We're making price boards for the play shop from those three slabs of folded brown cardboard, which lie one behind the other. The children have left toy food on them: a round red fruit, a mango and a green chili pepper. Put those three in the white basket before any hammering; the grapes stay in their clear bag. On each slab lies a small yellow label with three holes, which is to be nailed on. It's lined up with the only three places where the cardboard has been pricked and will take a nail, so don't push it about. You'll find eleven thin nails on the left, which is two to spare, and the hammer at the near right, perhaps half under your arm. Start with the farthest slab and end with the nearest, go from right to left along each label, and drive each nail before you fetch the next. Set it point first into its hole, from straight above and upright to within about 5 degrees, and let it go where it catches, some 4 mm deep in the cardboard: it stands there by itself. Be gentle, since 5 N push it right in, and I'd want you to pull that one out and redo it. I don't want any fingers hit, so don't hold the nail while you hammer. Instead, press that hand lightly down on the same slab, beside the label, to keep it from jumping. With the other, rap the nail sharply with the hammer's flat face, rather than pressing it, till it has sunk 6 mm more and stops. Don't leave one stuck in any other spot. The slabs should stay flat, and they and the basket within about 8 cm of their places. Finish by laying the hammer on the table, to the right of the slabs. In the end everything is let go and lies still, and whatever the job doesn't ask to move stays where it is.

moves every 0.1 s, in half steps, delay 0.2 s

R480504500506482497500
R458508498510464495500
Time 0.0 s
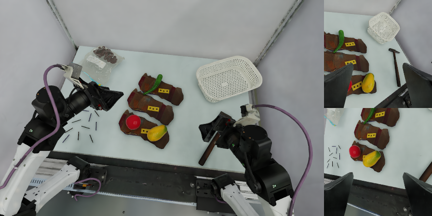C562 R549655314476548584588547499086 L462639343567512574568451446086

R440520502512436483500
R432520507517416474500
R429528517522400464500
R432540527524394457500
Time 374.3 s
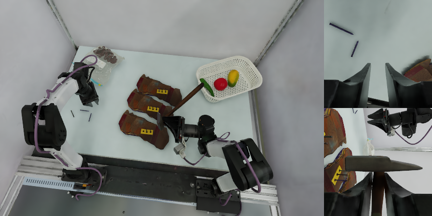C562 R507696336401506512494400503020 L417716371497597523591493540025

L450520503468436465500
L456524499475448470500
L460524500479456474500
L466526499484470480500
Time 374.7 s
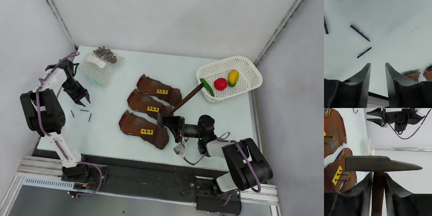C562 R507697336401507512494400503020 L403722373507600503569493572025

L470526499486478485500
L481526496489486489500
L491524493491490491500
L499516494493492491500
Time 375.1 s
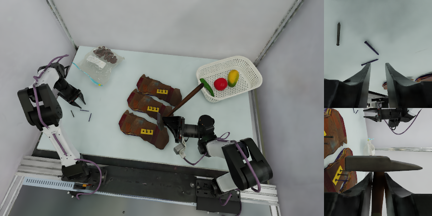C562 R507697336401507512494400503020 L396728373513599497560495580025

L504510496495494492500
L506504501497494494500
L502500504500494496500
L503494506502494496500
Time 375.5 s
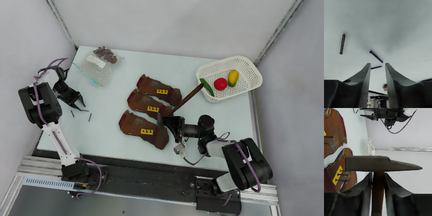C562 R507697336401507512494400503020 L395733372516598492558498581025

L503492506502494498500
L502490504502494498500
L502490504502494498500
L502490504502494498500
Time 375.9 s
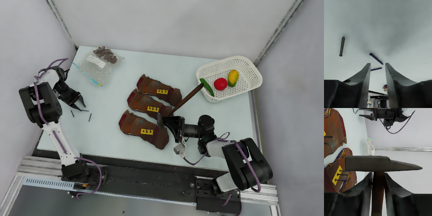C562 R506697336401506512494400503020 L395733372516598491558498581025

L504490504502494498500
L504492504502496498500
L502492502
L502492502
L500492502
L500494500
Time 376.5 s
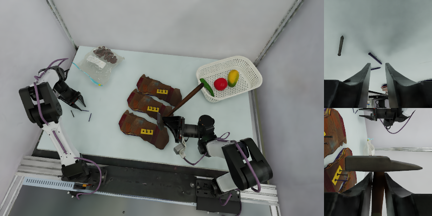C562 R506697336401506512494400503020 L396733373516598492557497582025

L500496500
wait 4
L502500498500500500500
L502502496500498498500
L503506494
L503508494
L503512492498498498500
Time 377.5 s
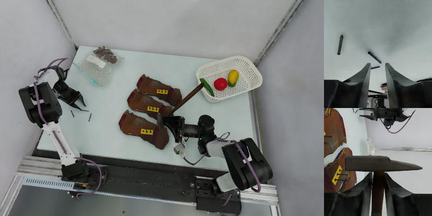C562 R507697336401506513494400503020 L396733373517598492556497583025

L505516491
L505518491496500498500
L505520491
L503522492494500499500
L503524492494500499500
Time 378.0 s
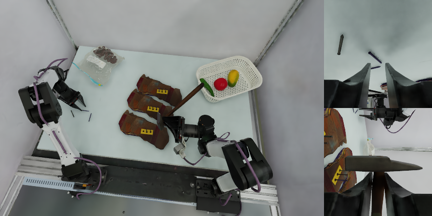C562 R507697336401506513494400503020 L396733372518598492556497583025

L505528489492500497500
L505530489492500497500
L505534487492500497500
L505534487490500497500
L505534487490500497500
L507536487490500497500
L507534487490500497500
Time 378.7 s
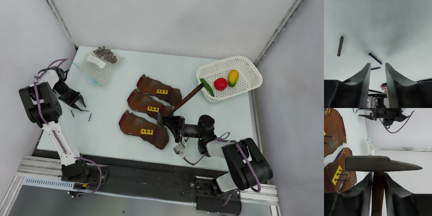C562 R507697336401506513494400503020 L396734372518598491556497583025

L505534487492500497500
L505532487492500497500
L507534487490500497500
L507536485490500497500
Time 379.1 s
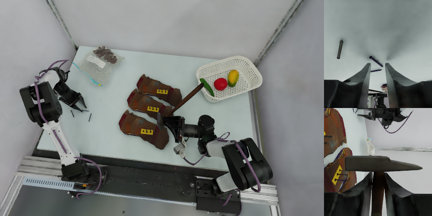C562 R507697336401506513494400503020 L396735372519598489556498583025

L507536485490500497500
L507536485490500497500
L507534485490500497500
L507532487492500497500
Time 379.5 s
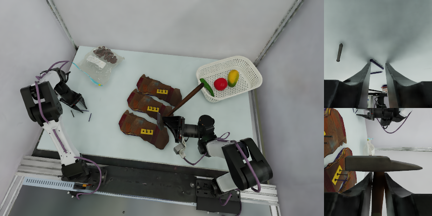C562 R507697336401506513494400503020 L396737371519597488556499583025

L505530487492500497500
L505530487492500497500
L505530487492500497500
L505530487492500499500
L500500500500500500500
L500500500
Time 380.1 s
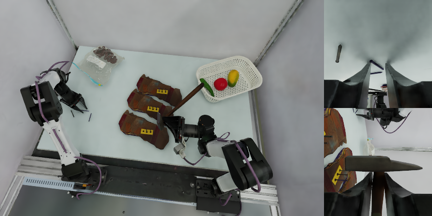C562 R507697336401506513494400503020 L397737371521597488555499583025

L498498500
hold
L498500500500500500475
L498500500500500500475
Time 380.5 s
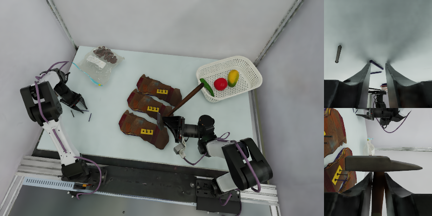C562 R507697336401506513494400503020 L397737371522597488555498584025

L498500500500500502484
hold
hold
hold
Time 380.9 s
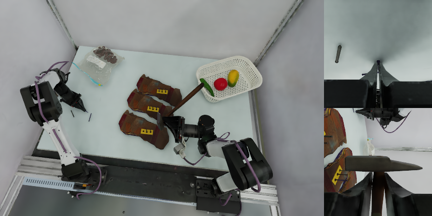C562 R507697336401506513494400503020 L397737371522597488555498584002

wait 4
L495482513511508509499
L493466525522514518499
L504440540540532534499
L519414552555548545499
L547394562570564551499
L561388570578574554499
